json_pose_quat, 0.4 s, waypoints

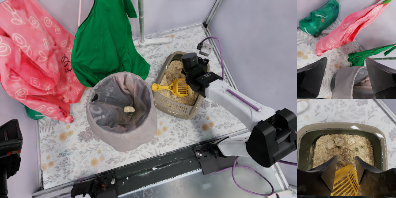R 417 -311 130, 66 -50 -57, -60 -80 0, 41. L 241 334 415, 89 35 -30, 46 -65 61, 87. Camera 144 -1 767, 26 -7 -96, -27 -96 0
{"right": {"position": [0.417, -0.311, 0.130], "rotation": [0.149, 0.840, -0.278, 0.442], "gripper": 0.041}, "left": {"position": [0.241, 0.334, 0.415], "rotation": [0.092, 0.693, 0.409, 0.586], "gripper": 0.087}}

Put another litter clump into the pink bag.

{"right": {"position": [0.427, -0.336, 0.093], "rotation": [0.176, 0.822, -0.308, 0.445]}, "left": {"rotation": [0.092, 0.694, 0.409, 0.586]}}
